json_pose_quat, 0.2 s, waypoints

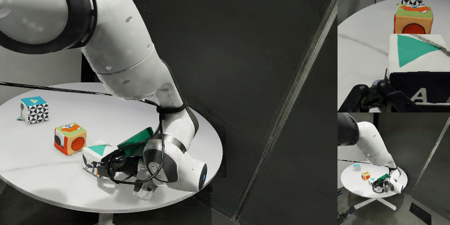R 551 -55 51, -2 93 -35, 100 2 -1, 69. Camera 97 -468 534, 82 40 -42, 51 -83 20
{"arm": {"position": [0.551, -0.055, 0.051], "rotation": [0.408, -0.577, -0.587, -0.395], "gripper": 0.069}}

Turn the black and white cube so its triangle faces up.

{"arm": {"position": [0.553, -0.056, 0.049], "rotation": [0.405, -0.578, -0.587, -0.397], "gripper": 0.029}}
